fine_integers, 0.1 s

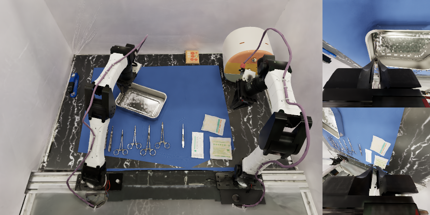R 283 -287 171, 15 42 -89, 1 -91 -42, 13. L 434 221 75, 5 11 -99, -41 -90 -12, 9. Camera -174 15 944, 50 2 -86, 0 -100 -2
28299,-28673,17092,-26970,303,-2084,1251,43385,22076,7534,-29511,6385,-436,870

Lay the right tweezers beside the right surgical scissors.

28303,-28675,17070,-26960,294,-2080,1154,39689,18267,10905,-29775,5290,-1085,0
